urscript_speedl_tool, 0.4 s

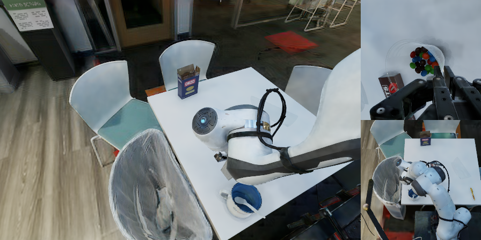R 224 599 348, 48 84 23, -76 54 -37, 9. Camera 672, 1 76 65, 100 -2 0

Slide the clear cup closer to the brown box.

speedl(in_tool([-0.001, -0.003, 0.000, -0.03, 0.00, 0.00]), a=5)
rq_move(228)
